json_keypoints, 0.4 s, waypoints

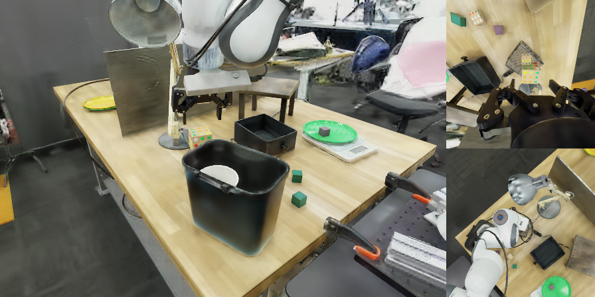R 572 207 155, 26 -10 -96, 34 94 0, 88. Camera 17 562 441, 69 -53 -49, -61 -79 -1
{"arm": {"points": [540.8, 218.1, 270.5, 553.1, 156.1, 155.2, 590.0, 257.2, 155.0]}}

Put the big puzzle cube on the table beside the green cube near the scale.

{"arm": {"points": [555.6, 215.4, 208.0, 569.7, 152.6, 93.3, 607.5, 253.4, 93.3]}}
